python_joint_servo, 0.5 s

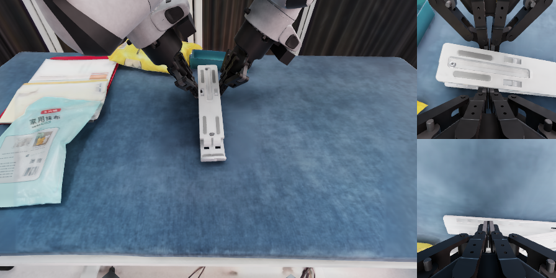R joints 15 32 -4 -117 52 138 5, 551 -58 34, -8 50 -86, -99 -15 0, 1. L joints -24 30 4 -121 -68 150 76, 544 3 33, 8 -49 -87, -99 -16 0, 1. Camera 82 -28 340, 69 0 -72, 1 -100 1
right.servo_j([0.269, 0.555, -0.071, -2.039, 0.910, 2.402, 0.095])
right.gripper.move(0.001)
left.servo_j([-0.425, 0.529, 0.066, -2.115, -1.188, 2.620, 1.320])
left.gripper.move(0.001)

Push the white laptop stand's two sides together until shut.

right.servo_j([0.252, 0.565, -0.085, -2.035, 0.908, 2.385, 0.067])
right.gripper.move(0.000)
left.servo_j([-0.399, 0.523, 0.068, -2.129, -1.188, 2.612, 1.348])
left.gripper.move(0.000)
